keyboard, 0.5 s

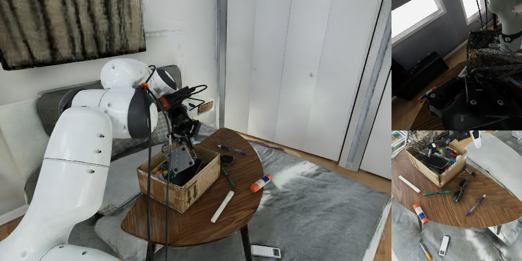R -38 412 696, 30 36 -88, -91 37 -17, 5. Camera 583, -2 45 89, 100 5 0

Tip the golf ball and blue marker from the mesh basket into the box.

> d4 r3 s19 i1 x5
